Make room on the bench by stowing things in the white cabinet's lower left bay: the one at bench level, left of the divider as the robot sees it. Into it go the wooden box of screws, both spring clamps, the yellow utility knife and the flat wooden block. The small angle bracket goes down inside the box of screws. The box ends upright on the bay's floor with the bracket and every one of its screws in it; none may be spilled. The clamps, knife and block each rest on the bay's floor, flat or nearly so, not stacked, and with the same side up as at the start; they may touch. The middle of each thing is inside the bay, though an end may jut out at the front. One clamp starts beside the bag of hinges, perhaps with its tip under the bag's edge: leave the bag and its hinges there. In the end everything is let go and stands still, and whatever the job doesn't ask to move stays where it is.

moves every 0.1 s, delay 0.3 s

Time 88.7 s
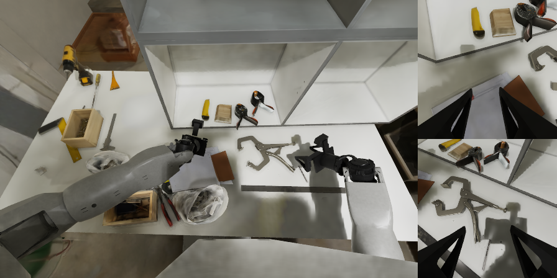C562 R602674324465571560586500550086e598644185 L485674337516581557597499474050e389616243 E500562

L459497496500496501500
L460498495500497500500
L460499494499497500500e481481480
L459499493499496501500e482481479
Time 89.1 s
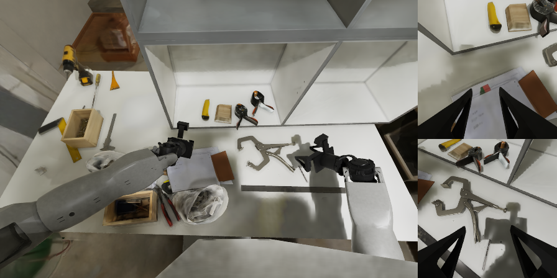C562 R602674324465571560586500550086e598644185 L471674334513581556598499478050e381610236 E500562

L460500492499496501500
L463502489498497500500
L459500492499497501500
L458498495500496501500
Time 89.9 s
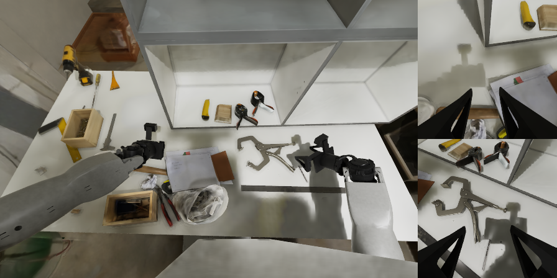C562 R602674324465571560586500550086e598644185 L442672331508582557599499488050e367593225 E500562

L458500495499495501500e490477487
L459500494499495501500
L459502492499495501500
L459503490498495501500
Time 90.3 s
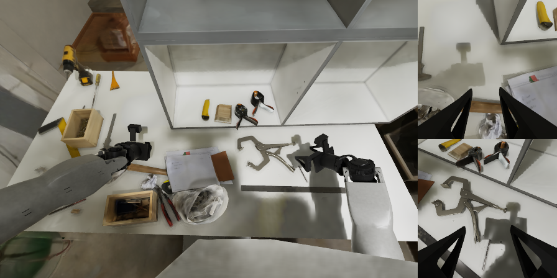C562 R602674324465571560586500550086e598644185 L427671330505582557600499493050e362583221 E500562

L458501493499494501500
L459500495500494501500
L459500495499495501500
L460500495499495501500
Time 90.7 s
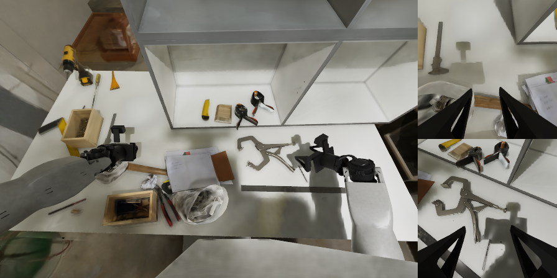C562 R602674324465571560586500550086e598644185 L412672328501582557600498501050e359575217 E500562

L459499495499494501500
L459499495499494501500
L459500495499494501500
L459500495500493501500
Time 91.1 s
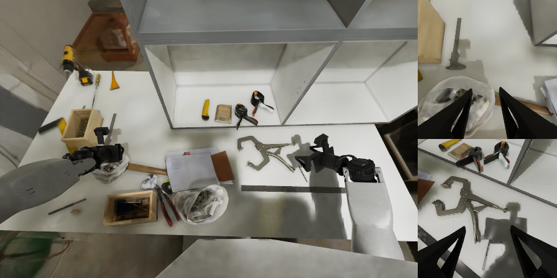C562 R602674324465571560586500550086e598644185 L397672326497583556600499508050e356567215 E500562

L459500494499493501500
L460501494499494500500
L460501494499494500500
L459501494499493501500
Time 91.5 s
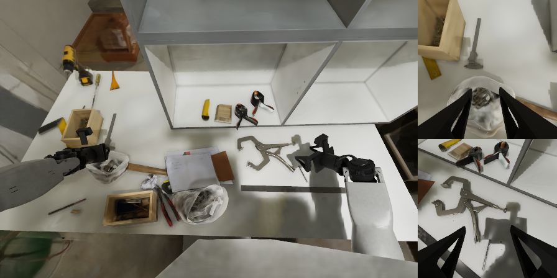C562 R602674324465571560586500550086e598644185 L382672325491583555598499517050e355561214 E500562

L460501494499493501500
L461501494499494501500
L460500494499494501500
L460500494499493500500
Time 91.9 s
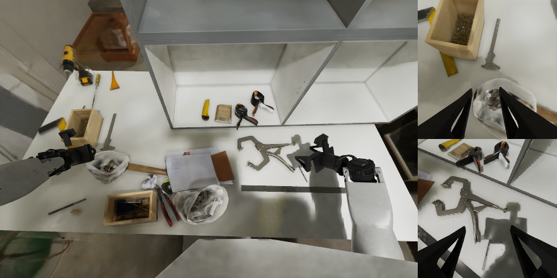C562 R602674324465571560586500550086e598644185 L367672323487583554597499526050e354556213 E500562

L460500495499493500500
L460501495499494500500
L460501494499494501500
L461502493499493501500
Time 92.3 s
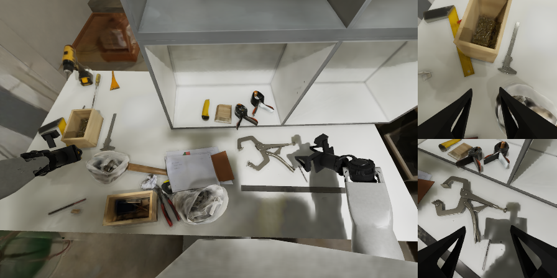C562 R602674324465571560586500550086e598644185 L352672322482584552594499535050e354554213 E500562

L461501493499493500500
L462501494499494500500
L461502494499494500500
L462503494499493500500
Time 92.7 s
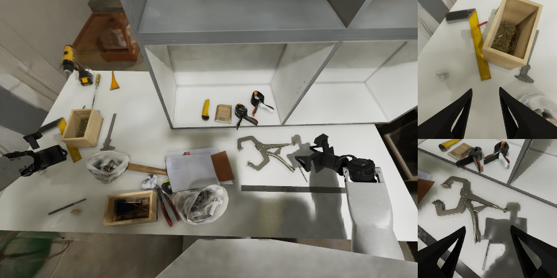C562 R602674324465571560586500550086e598644185 L337672320477584550590499543050e354553213 E500562

L462504495499493500500
L465506496499494499500
L466510495499494499500
L466512498500494500500
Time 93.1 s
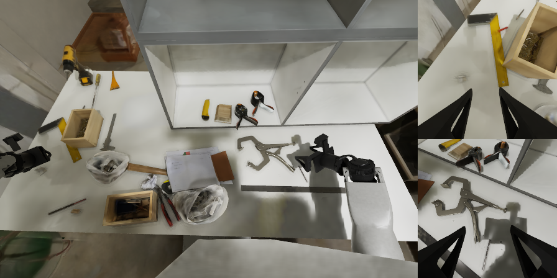C562 R602674324465571560586500550086e598644185 L320673317472584546586500551050e354555213 E500562

L468514498500494500500
L482510498500496499500
L487511499500497499500
L488512500
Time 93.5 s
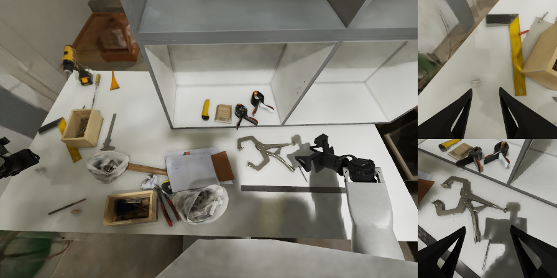C562 R602674324465571560586500550086e598644185 L306677315468585543581501559050e355561214 E500562

L482511499500498501500
L490511499
L497511500500499500500e505517500
L500510501
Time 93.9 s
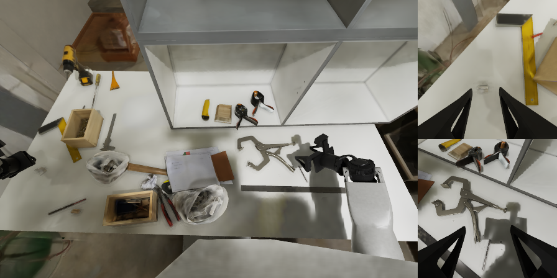C562 R602674324465571560586500550086e598644185 L299681314467585542579500562050e356568215 E500562

L501513497
L500516492
L502512496
L500509499
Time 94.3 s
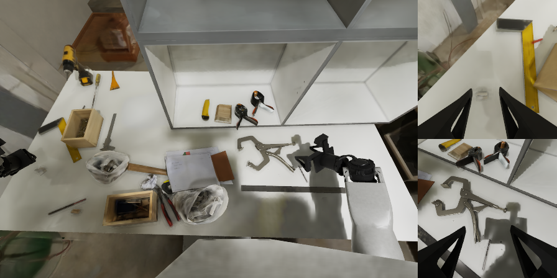C562 R602674324465571560586500550086e598644185 L297682317467584543578499563050e358573216 E500562

L499508499
L499504499
L502502500
hold
